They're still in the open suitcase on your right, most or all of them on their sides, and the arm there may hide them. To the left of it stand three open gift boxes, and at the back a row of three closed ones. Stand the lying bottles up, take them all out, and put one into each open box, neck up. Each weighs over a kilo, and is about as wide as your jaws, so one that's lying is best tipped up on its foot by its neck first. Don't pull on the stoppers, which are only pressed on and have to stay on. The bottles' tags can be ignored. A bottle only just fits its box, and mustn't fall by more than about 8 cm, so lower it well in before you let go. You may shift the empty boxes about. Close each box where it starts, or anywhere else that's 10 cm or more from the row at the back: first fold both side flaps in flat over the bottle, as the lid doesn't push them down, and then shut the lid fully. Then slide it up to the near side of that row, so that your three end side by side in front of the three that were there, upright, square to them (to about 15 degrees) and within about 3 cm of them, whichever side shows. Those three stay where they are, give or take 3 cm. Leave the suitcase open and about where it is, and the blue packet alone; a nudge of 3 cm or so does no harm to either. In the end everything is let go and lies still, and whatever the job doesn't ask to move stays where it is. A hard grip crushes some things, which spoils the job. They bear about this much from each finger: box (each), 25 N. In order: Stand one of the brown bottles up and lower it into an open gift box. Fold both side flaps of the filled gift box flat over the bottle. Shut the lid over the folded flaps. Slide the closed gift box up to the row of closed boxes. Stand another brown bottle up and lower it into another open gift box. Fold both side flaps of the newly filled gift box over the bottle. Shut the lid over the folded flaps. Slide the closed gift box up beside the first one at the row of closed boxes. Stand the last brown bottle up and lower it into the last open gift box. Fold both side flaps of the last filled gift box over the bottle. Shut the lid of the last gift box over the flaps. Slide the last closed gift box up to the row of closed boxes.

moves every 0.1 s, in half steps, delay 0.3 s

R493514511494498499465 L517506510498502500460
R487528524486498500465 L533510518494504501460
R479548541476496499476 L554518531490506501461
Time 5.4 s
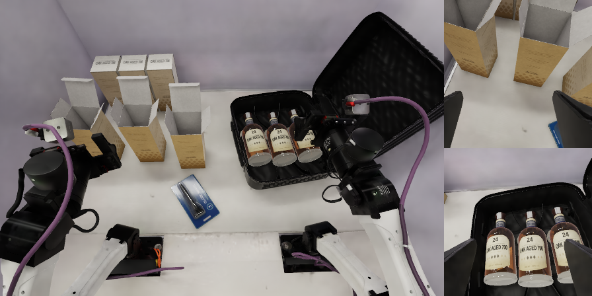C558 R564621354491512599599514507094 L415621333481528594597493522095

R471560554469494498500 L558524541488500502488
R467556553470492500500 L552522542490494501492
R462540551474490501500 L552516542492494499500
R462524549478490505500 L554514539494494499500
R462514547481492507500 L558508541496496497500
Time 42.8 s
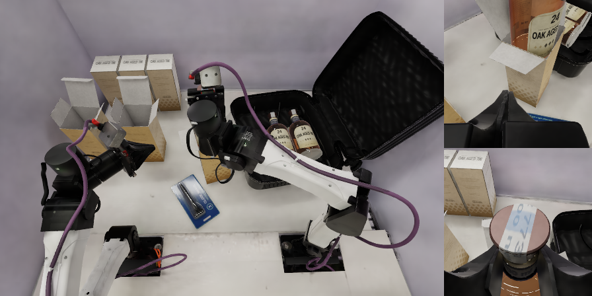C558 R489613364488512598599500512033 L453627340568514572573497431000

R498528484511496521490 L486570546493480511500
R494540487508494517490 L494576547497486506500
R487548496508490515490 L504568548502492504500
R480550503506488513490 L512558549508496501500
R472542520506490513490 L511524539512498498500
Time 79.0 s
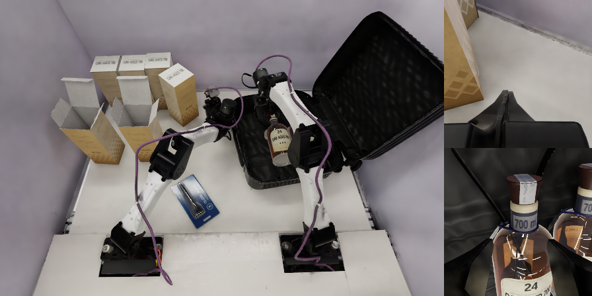C558 R556686406527590535595468508059 L481692434455518588589496546000

L484534518491502509500
L486530520493502507500
L483530522493500507500
L479528525493500505500
L477530525493500507500
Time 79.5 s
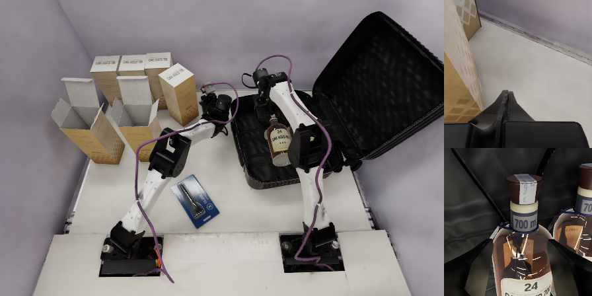C558 R556686406527590535595468508059 L478692439454518587588498547000

L480532519493500507500
L486532514493500507500
L489532509493500507500
L491530507493500505500
L491530507495500505500
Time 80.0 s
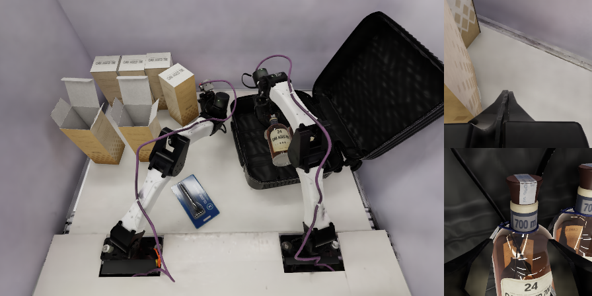C558 R556686406527590535595468508059 L476692442454518587588498547000

L491528507495500505500
L491526507495500505500
L491518505
L494506503
hold
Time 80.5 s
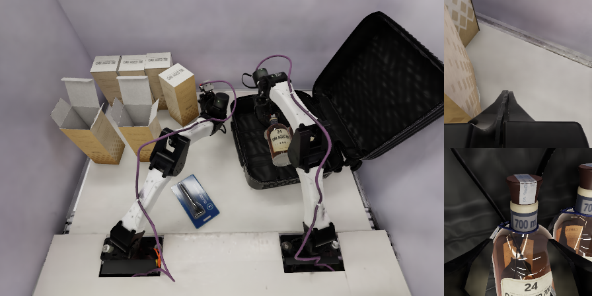C558 R556686406527590535595468508059 L476694442455519587589499546000

L504494499
L504494499
L504494499
L504494499
L504494499
L504494499
L504494499
L504494499
L504496499
L504496499
L502496500
hold
L498498498
L496498497
L489498493
L487498490
L482496484
L478482487
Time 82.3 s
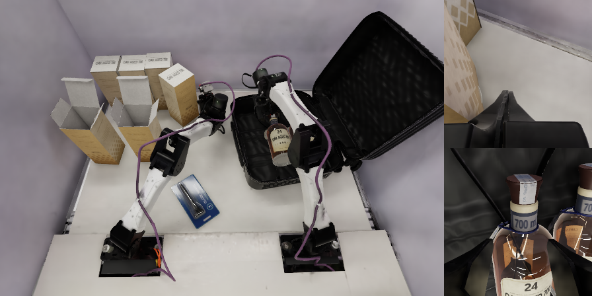C558 R556686406527590535595468508059 L474696443454520587588502547000

L474464487508500497500
L470454488509500495500
L461456483510498497500
L453460482508494497500
L445464481508492499500
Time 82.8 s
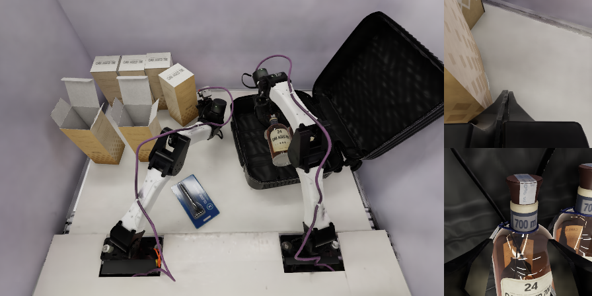C558 R556686406527590535595468508059 L473702440456522587590504544000

L437466480508490501500
L433470480506488501500
L431470483506486501500
L430472487504486503500
L432474493504484503500
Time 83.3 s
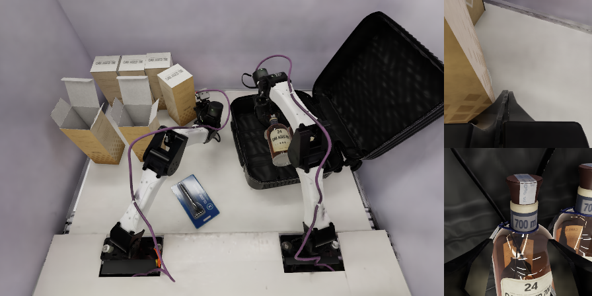C558 R556686406527590535595468508059 L472700436461522589592502540000

L431476493504484503500
L428476491504484503500
L424476488504484503500
L422476490502482504500
L427478493502482504500
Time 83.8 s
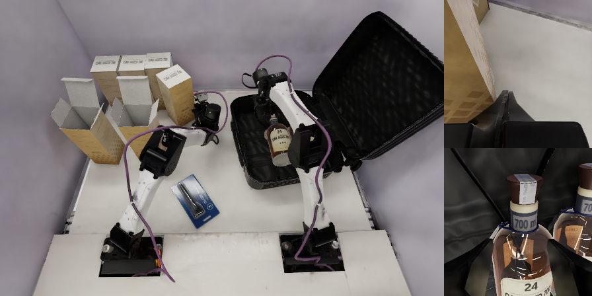C558 R556686406527590535595468508059 L471699433463522590592501538000

L429478497502482504500
L431478499502482504500
L431480499502482504500
L431480499502482504500
L431480499502482504500
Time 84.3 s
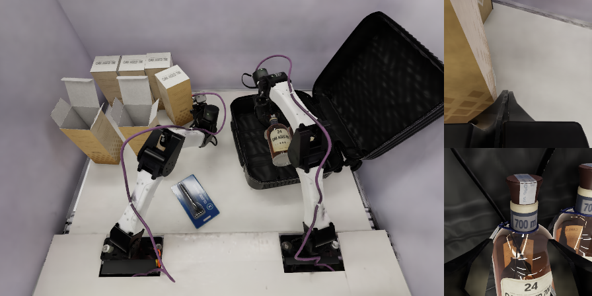C558 R556686406527590535595468508059 L470699432464521591593500537000

L436480500502482504500
L446484503502482504500
L458490503502486502500
L472496502502490502500
L484498500500492502500
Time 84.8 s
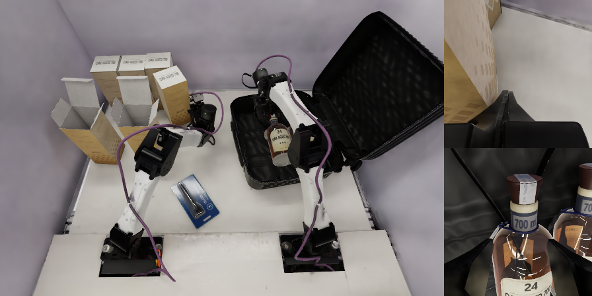C558 R556686406527590535595468508059 L466697431461521590592501539000

L492500499
hold
L506502499
L510502501
L512502500
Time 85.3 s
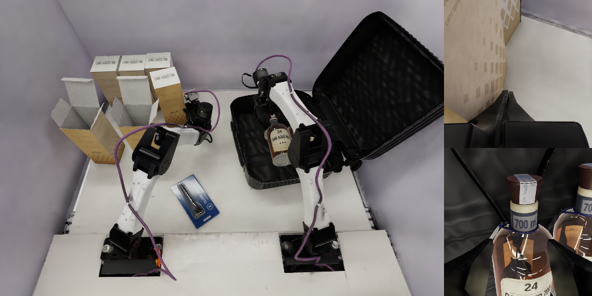C558 R556686406527590535595468508059 L460696432455519587589502545000

L512502500
L510502501
L510502501
L510502501
L510502501
L517492506505512495500
L524482513511522494500
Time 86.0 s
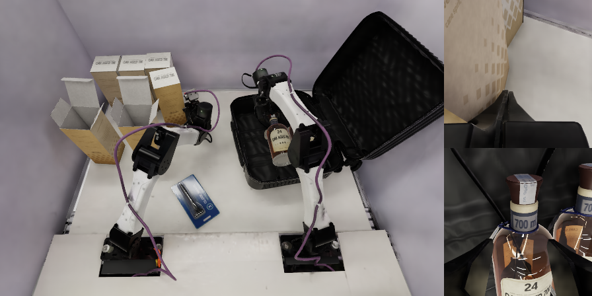C558 R556686406527590535595468508059 L460696432454520587589503546000

L519482508511528494500
L510488499508530497500
L503488492506530497500
L493488491504528499500
L487488490504528499500
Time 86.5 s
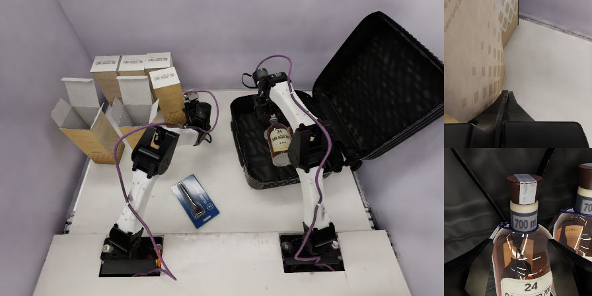C558 R556686406527590535595468508059 L460695432459518589591501542000

L481490490504526499500
L475494491504518499500
L475496493502512500500
L477500493502508502500
L477502491500504502500
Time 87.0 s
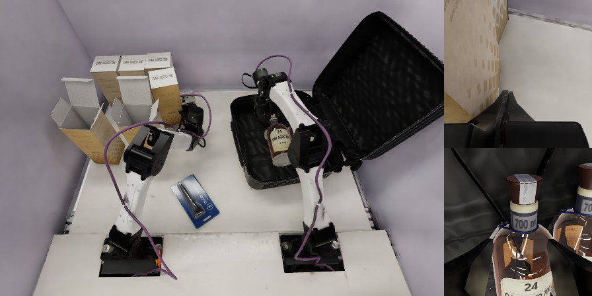C558 R556686406527590535595468508059 L460695429472519594596500528000

L475504491
L472506489498502502500
L472506489
L475506491
L479504495
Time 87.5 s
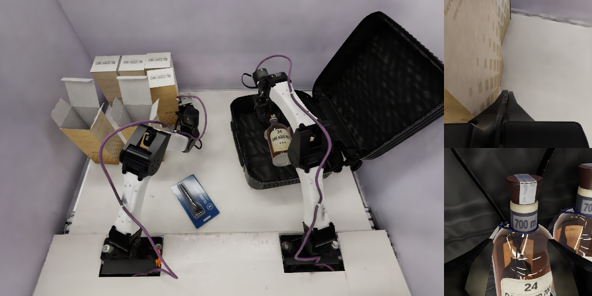C558 R556686406527590535595468508059 L458695428475519595597500526000

L483504496
L485502496
L485502496
L485502496
L485502496
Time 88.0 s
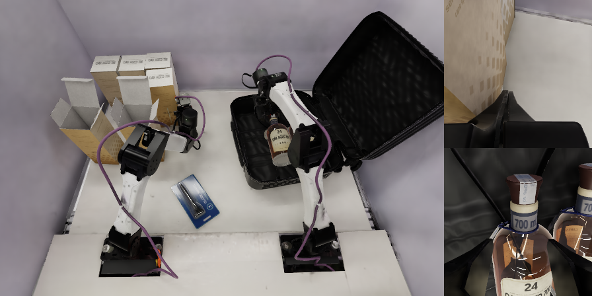C558 R556686406527590535595468508059 L456696428475520595597500526000

L490502499
L496500501
hold
hold
L504500499
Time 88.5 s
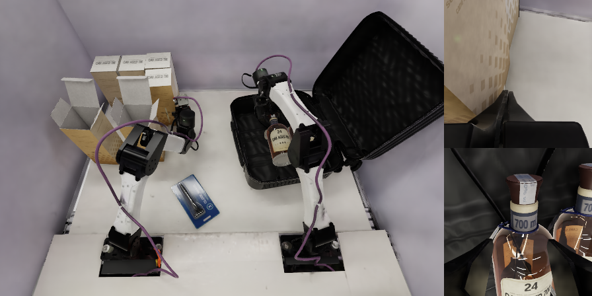C558 R556686406527590535595468508059 L454696427475520595597501525000

L504498499
L504500499
L504500499
L504500499
hold
L504500499
R504508501 L515496494500502500500
R508516501498502498500 L525492489500506500500
R516534502496502499500 L547486476500512500500
R525548507494504499500 L568480463500518500500
R532562510494504501500 L584464449500522500540
R532566516 L593450440500526498540
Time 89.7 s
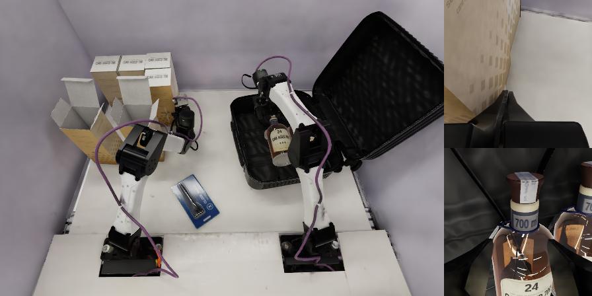C558 R556687405527590534594468508059 L454696427475520595597501525000

R524560517 L590438432498528498540
R515550522 L569434428494524499525
R507538521504498503500 L554446435490522499520
R505526520 L552456431486522500511
R502516516 L553466425484524502500
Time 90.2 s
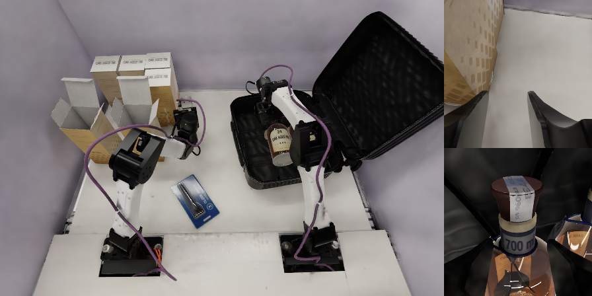C558 R562697405530591528594467507059 L461688418483519597598501517046

R500508512 L554472418480524503500
R498504512 L554468416480526501500
R497504510 L552466417480526501500
R497504510 L549470415480524501500
R499504508 L549474415478524501500
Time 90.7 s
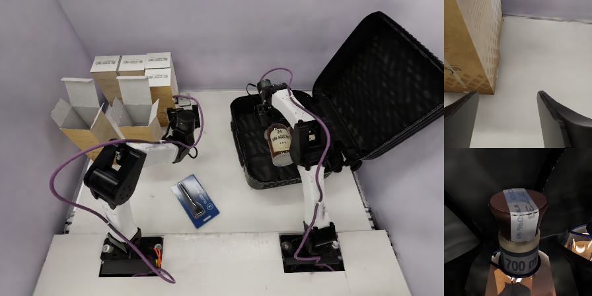C558 R563701406530591529594467507059 L462673407488521597599502512062

R501502506 L549478413476524501500
R500504502 L547480413476524501500
L545480411476524501500
L545478411476524501500
L544474416476524501500
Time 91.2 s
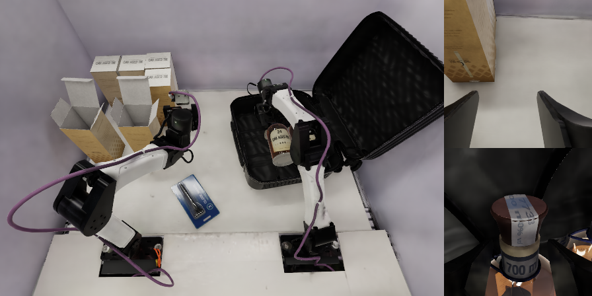C558 R563701407528591531595468507059 L465659394495524597600501504062

L534466419476522501500
L524456422478520499500
L519464431480518499500
L504470435480514499500
L490474439478512501500
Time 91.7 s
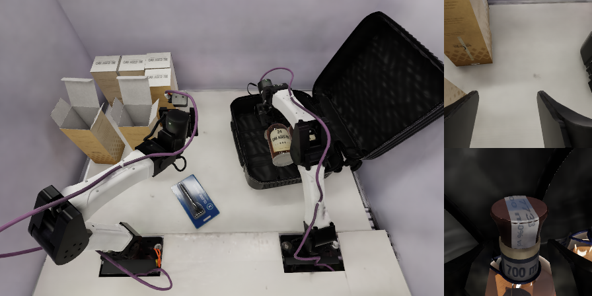C558 R563702407528591530595468507059 L466650381503532595600502496062

L489484449478510501500
L474482457478508501500
L457486467480504499500
L450490472478502499500
L473496475482504498500
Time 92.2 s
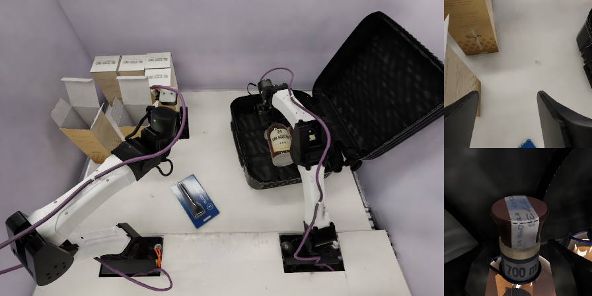C558 R563702407528591530595468507059 L461640371505537593600501494062

L485496478484508500500
L494502483484508500500
L490500485486508500500
L490494487488506500500
L498492488490508499500
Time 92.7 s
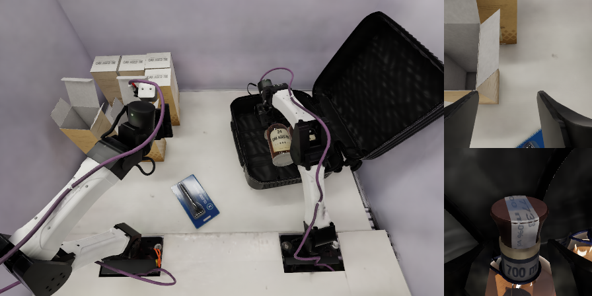C558 R563702407528591530595468507059 L449637368501542591600500499062

L505492489492510499500
L507494491492510499500
L507496493492510499500
L507494493492510499500
L507494495492510499500
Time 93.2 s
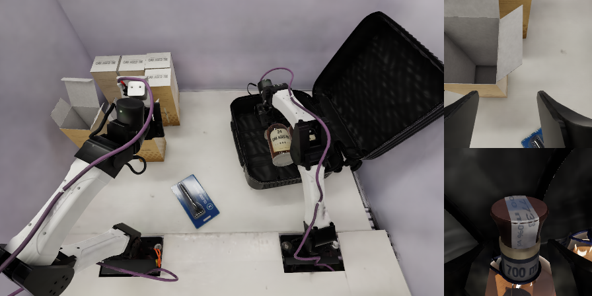C558 R563702407528591530595468507059 L443636367498545589600500502062

L513496494492510499500
L520496495494512499500
L524498497494512499500
L524498497496512499500
L524498499496510499500
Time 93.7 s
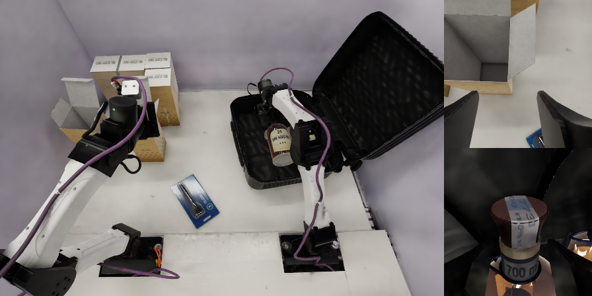C558 R563702407528591530595468507059 L439635366497547588600500503062

L524498499496510499500
L522498499496508499500
L518502500496508501500
L514508500496506501500
L512510500
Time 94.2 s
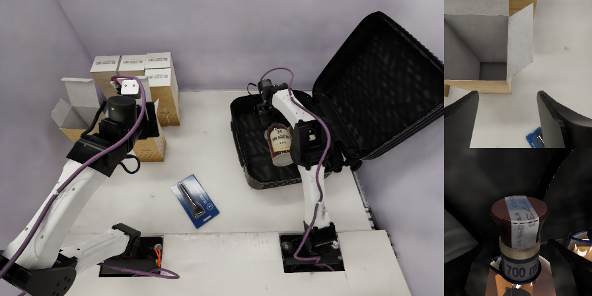C558 R563702407528591530595468507059 L440634366498547588600500502062

L506504499
hold
hold
hold
R500498500500500500460 L500502514502498502500
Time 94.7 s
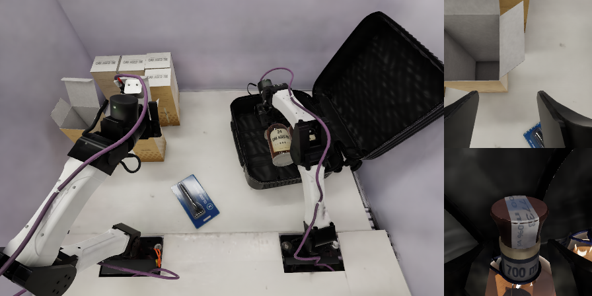C558 R563702407528591530595468507059 L442635366501549587600500499062

R502498500500500500460 L499502526
R500498500500500500460 L501506552
R501500494498500498469 L499506573
R501500492498500498468 L497500585508496497500
R503500494498500498468 L493492588512496496500
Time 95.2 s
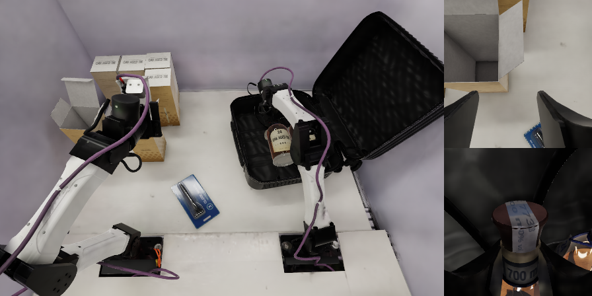C558 R562701408528591532595469507032 L442636367501550587600501498062

R501496510506500499490 L496496575514498496500
R498492529514500500490 L496502563514498496500
R493478541527500503490 L494514549511498494500
R493464553539500503490 L493528541510498497500
R492444549547500504490 L490546536508498497500
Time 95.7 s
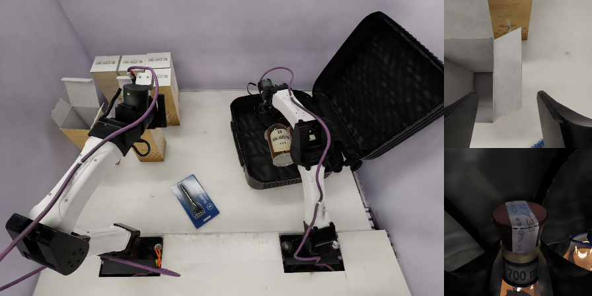C558 R562702408528591532595469507033 L443642380500552585600502499062

R492426547555500505490 L490556534
R492402543563502506490 L487538528506498497460
R493378539569504507490 L487514522506496497460
R490352534578506510490 L482498516508496497460
R486356546572506511490 L483496512506496497481
